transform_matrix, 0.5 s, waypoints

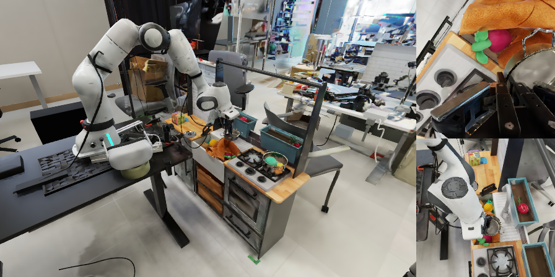R 617 -256 234, 22 -8 -97, 71 69 11, 7. Camera -124 -1055 890, 50 69 -52, 81 -59 0
matrix: -0.664 0.714 0.222 0.617 0.718 0.692 -0.079 -0.256 -0.210 0.107 -0.972 0.234; gripper: 0.007

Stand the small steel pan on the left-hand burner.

matrix: -0.732 0.646 0.217 0.667 0.650 0.757 -0.059 -0.404 -0.203 0.098 -0.974 0.221; gripper: 0.000
